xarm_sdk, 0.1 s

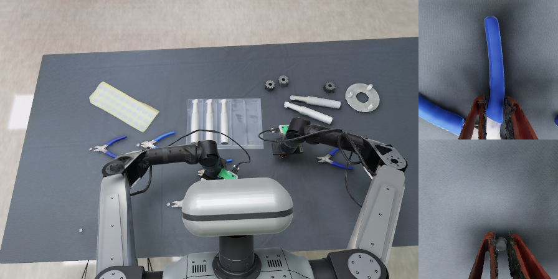R 433 -248 13, 1 0 -100, -3 -100 0, 9. L 365 21 14, -5 -9 -99, -83 55 -1, 14. Camera 28 43 1165, 39 -1 -92, -7 -100 -2
right.set_servo_cartesian([433.4, -248.1, 12.8, -179.8, -0.8, -1.5])
right.set_gripper_position(93)
left.set_servo_cartesian([365.2, 21.4, 14.4, -179.7, -6.1, -123.4])
left.set_gripper_position(146)

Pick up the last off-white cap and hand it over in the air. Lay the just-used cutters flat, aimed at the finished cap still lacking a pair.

right.set_servo_cartesian([431.1, -243.8, 30.9, -178.4, -0.1, -1.6])
right.set_gripper_position(0)
left.set_servo_cartesian([356.4, 39.0, 33.2, -179.8, -6.2, -123.4])
left.set_gripper_position(0)
